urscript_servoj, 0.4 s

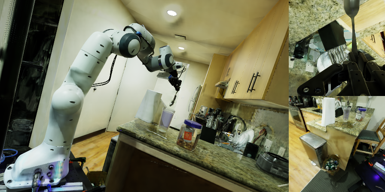R joints -22 14 32 -87 -30 138 33, 778 57 354, 69 -13 -71, 19 98 0, 12. Camera -222 -663 330, 69 72 -8, 71 -64 29
servoj([-0.3789, 0.2363, 0.5643, -1.5115, -0.5223, 2.4048, 0.5713])
rq_move(219)

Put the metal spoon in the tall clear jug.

servoj([-0.3810, 0.2456, 0.5356, -1.6671, -0.6096, 2.5657, 0.6738])
rq_move(254)
